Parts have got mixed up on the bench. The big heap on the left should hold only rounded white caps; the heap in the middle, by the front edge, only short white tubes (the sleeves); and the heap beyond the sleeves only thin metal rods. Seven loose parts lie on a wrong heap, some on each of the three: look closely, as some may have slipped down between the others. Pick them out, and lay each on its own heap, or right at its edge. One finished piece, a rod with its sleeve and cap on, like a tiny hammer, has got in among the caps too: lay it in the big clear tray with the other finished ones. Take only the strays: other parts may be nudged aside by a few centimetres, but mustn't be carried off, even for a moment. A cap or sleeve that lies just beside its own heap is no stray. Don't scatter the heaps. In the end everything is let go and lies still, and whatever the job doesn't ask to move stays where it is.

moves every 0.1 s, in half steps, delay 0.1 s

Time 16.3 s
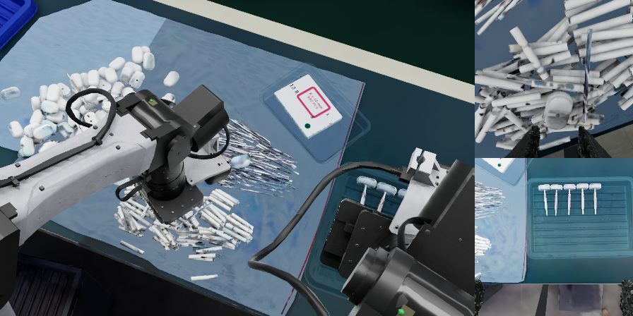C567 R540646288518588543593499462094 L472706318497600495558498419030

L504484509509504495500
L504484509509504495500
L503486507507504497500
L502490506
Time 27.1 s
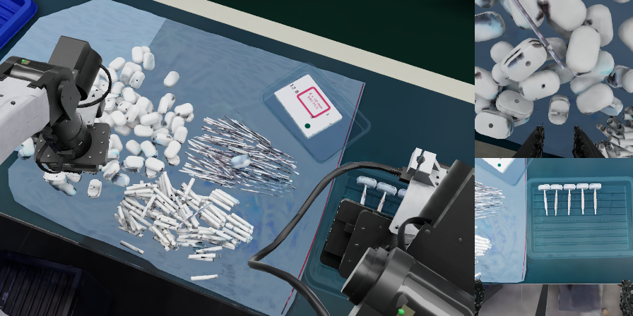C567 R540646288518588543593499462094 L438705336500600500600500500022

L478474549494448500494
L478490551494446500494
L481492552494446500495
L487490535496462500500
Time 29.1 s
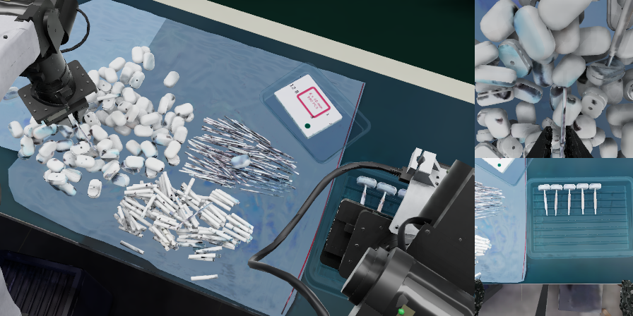C567 R540646288518588543593499462094 L430706356499600496581503558012

L502494512
L503496507
L503496507
L502498506
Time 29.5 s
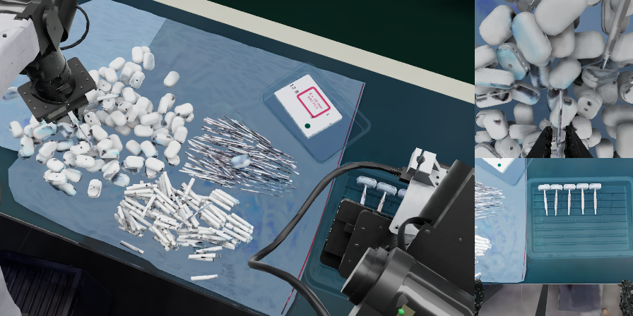C567 R540646288518588543593499462094 L430705357500600497581502558012

L501498504
hold
hold
hold
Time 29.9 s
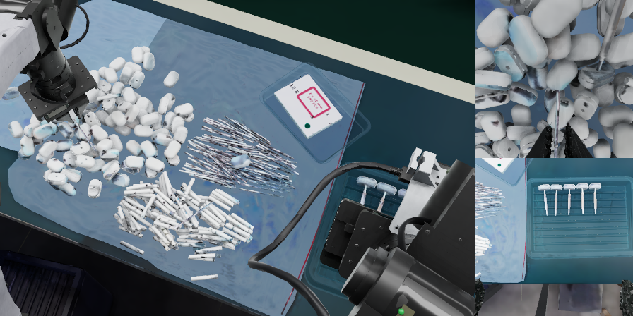C567 R540646288518588543593499462094 L430705358500600498581501558012

hold
L497506503
L495512504
L495518504
L494524502
L497524499
L498526494
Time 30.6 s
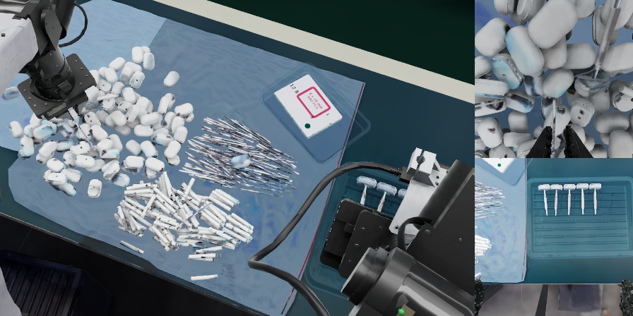C567 R540646288518588543593499462094 L430706360500600500581499559012

L498528490
L498530488
L496532484494500500500
L496530484492500501500
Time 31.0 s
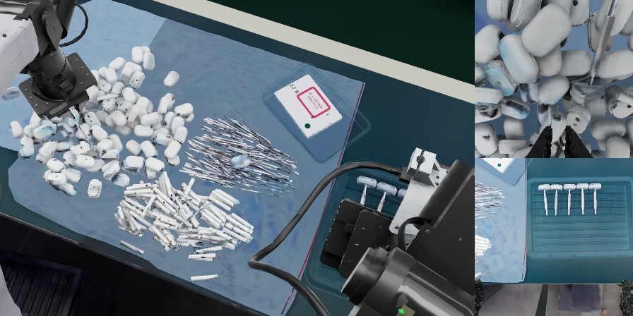C567 R540646288518588543593499462094 L430707361501600502581499559012

L498526484492500501500
L498522484492502501500
L498520484494502500500
L498518484494502502500
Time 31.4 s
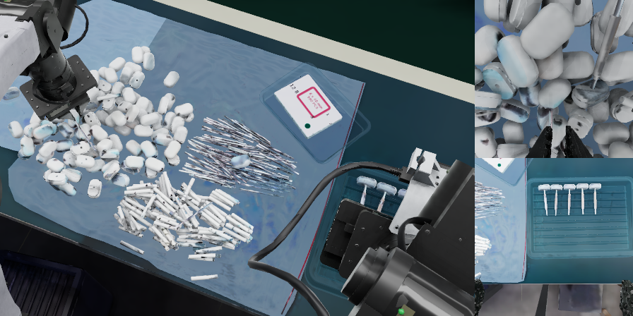C567 R540646288518588543593499462094 L430708361501600501581499559012

L498518484494502502500
L497514486494502502500
L499508492
L500504496
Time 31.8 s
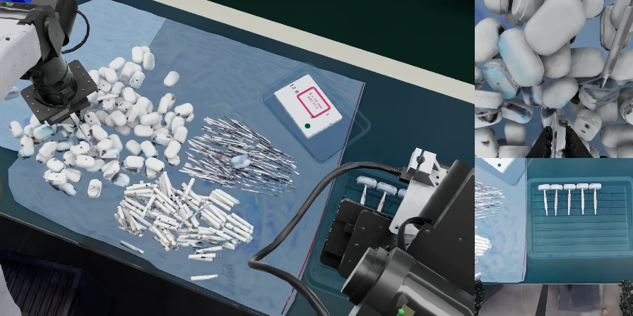C567 R540646288518588543593499462094 L430710359500600499581500559012

L500504496
hold
hold
hold
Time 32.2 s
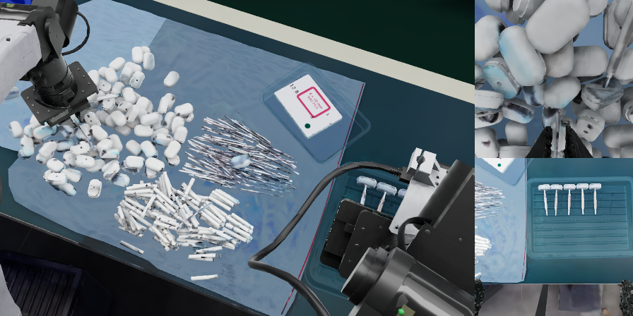C567 R540646288518588543593499462094 L430710358500600499581501559012

hold
L500506500
L498510501
L498516501
L498518501
L499512503
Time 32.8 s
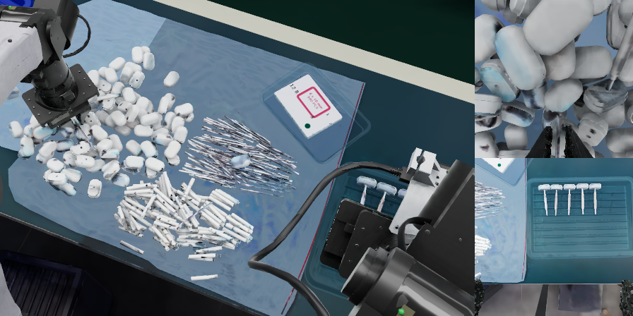C567 R540646288518588543593499462094 L430712358500600498581501558012

L500506504
L500504504
L499504503
L499504503500498500495
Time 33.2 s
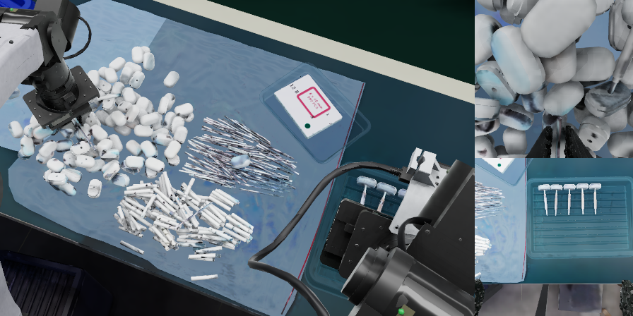C567 R540646288518588543593499462094 L430713358500600498581501558012

L499504503500498500495
L498502501500498500495
L497502499498498501495
L497502499
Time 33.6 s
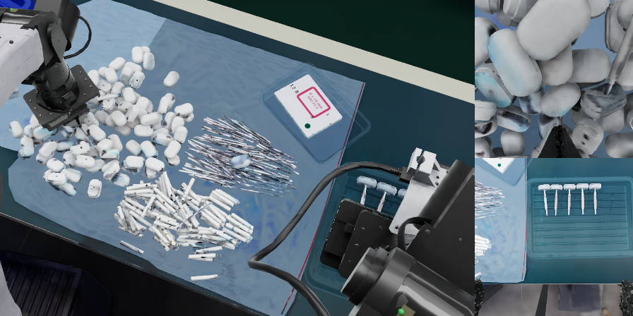C567 R540646288518588543593499462094 L430713359501600499581500558002

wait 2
L497502499498498501507
L497494499
L497486499
L499474498
L497462499
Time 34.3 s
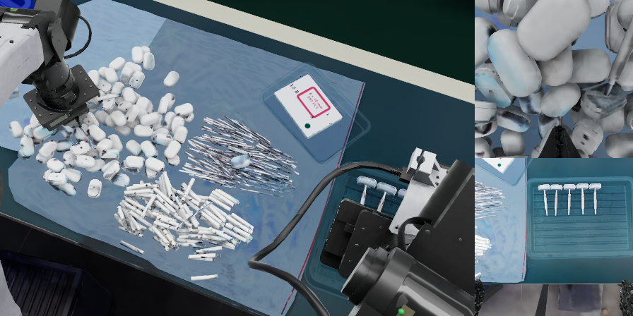C567 R540646288518588543593499462094 L430713359501600499581500558002

L497464499
L497466499
L499472496
L499474498
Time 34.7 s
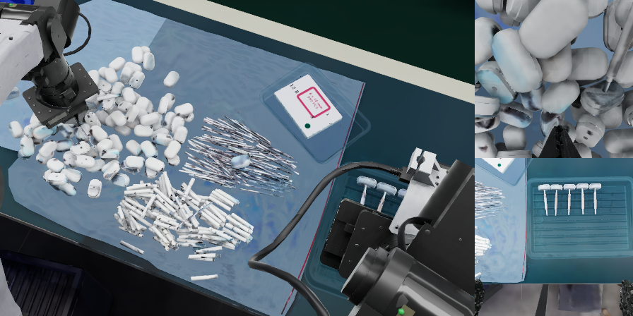C567 R540646288518588543593499462094 L430712359500600497581501558002

L497474499
L498474501
L498474501
L499478503
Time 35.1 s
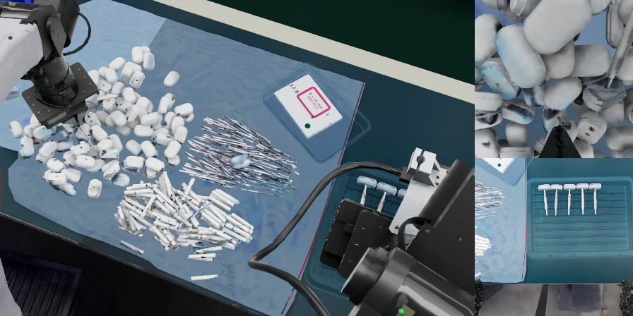C567 R540646288518588543593499462094 L430711358500600497581502558002

L498482501
L499486503
L499486503
L500486504
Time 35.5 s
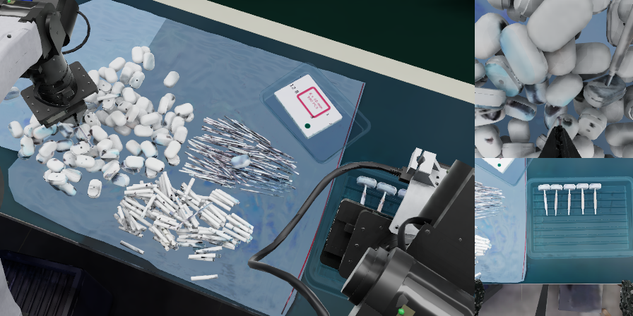C567 R540646288518588543593499462094 L430710358500600496581502558002

L500488504
L501490504
L501496502
hold
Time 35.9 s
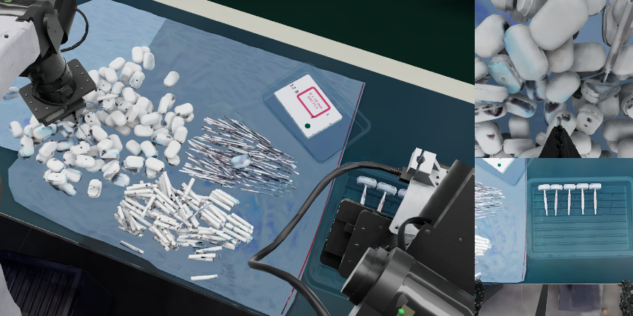C567 R540646288518588543593499462094 L430708358500600498581501559002

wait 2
L504482500502504499500
L511462500502508499500
L530456500502524499500
L550460496500538500500
L565478491498552501500
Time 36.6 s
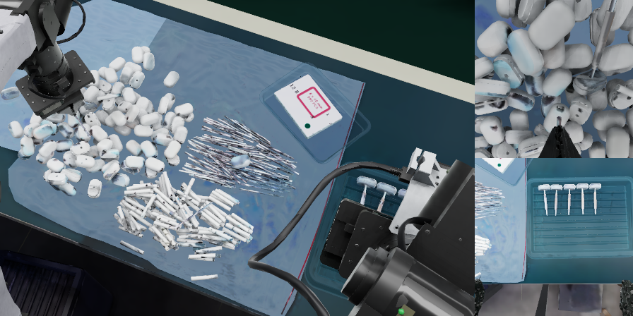C567 R540646288518588543593499462094 L431702360501600501583499556002

L576492486496560501500
L576500486497562503500
L573504490497560503500
L572510492497560503500
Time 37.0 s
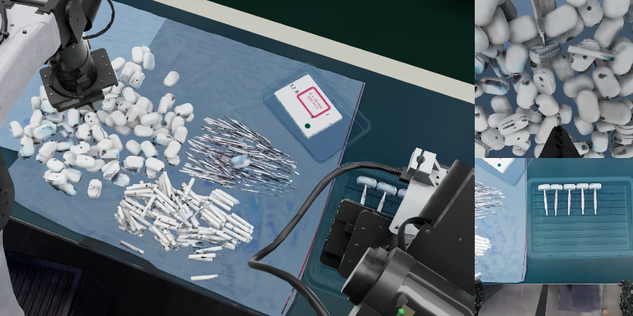C567 R540646288518588543593499462094 L441700359501600502594499535002

L570514493497560503500
L570522493495562504500
L570528493494562507500
L573534494494562507500
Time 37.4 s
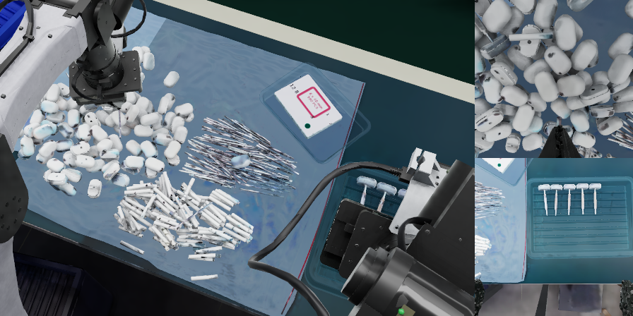C567 R540646288518588543593499462094 L452696359502600505600498509002

L572540492492562507500
L571540490492562507500
L570540493492562507500
L570538493492562507500
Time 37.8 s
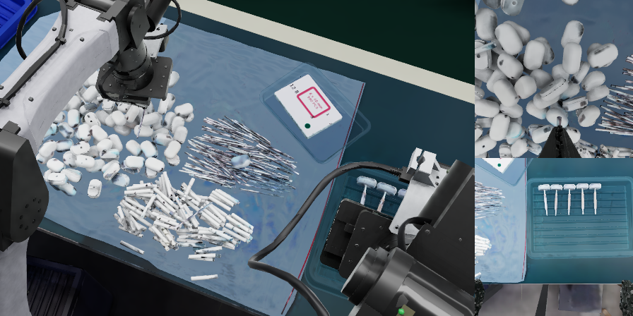C567 R540646288518588543593499462094 L464696359502600506598499479002

L572538492492562507500
L571540490492562507500
L572542488493564509500
L572542488493564509500
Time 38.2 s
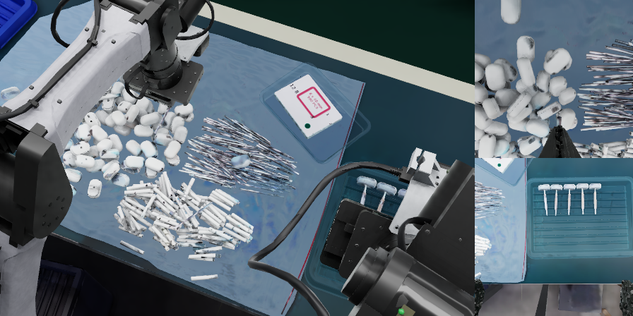C567 R540646288518588543593499462094 L475696359503600507589500454002

L572542488493564509500
L570542487493562509500
L569544485493562509500
L569546485493562509500
